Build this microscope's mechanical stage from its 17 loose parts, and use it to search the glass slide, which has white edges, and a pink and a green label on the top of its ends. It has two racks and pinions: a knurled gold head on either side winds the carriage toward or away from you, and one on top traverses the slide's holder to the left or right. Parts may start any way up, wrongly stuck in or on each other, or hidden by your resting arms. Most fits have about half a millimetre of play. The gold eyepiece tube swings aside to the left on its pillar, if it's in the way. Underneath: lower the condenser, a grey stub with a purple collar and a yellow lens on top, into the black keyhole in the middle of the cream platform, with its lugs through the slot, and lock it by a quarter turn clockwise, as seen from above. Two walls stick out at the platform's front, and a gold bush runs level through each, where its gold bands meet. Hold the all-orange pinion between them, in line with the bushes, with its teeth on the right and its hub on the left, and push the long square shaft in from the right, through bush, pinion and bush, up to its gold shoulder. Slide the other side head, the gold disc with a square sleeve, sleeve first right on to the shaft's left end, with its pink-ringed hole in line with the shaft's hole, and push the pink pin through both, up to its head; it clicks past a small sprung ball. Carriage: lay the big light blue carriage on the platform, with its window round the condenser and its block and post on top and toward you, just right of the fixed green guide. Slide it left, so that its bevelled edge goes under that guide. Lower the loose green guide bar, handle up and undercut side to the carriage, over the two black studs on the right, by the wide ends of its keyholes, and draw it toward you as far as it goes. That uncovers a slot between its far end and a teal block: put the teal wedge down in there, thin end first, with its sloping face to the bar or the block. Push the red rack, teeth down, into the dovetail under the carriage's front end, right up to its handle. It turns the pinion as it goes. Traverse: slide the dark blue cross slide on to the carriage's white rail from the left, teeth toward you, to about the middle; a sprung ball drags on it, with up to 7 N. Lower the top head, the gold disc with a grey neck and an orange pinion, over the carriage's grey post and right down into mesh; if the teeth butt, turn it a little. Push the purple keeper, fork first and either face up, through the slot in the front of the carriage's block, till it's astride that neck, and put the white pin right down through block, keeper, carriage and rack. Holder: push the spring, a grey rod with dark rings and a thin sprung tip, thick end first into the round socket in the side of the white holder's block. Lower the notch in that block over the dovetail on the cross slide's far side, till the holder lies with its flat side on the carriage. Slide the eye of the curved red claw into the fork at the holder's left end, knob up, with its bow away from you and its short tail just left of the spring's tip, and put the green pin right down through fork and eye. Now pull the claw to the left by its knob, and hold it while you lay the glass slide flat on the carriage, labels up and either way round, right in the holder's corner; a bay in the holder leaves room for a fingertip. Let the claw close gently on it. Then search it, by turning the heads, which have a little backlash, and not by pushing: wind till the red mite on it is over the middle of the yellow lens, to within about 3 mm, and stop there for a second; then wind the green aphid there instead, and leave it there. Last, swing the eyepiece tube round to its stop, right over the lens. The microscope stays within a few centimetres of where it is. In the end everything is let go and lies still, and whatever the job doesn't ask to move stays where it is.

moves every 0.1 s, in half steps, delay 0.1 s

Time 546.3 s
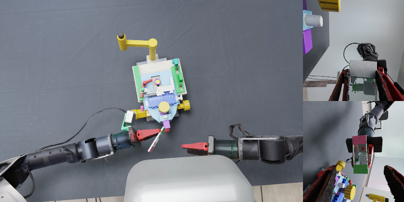C576 R526705265407536504465408517055 L507712280596486522485401506034

L533502490471514460490
L535506482476514466490
L525504486491508483490
L511502493
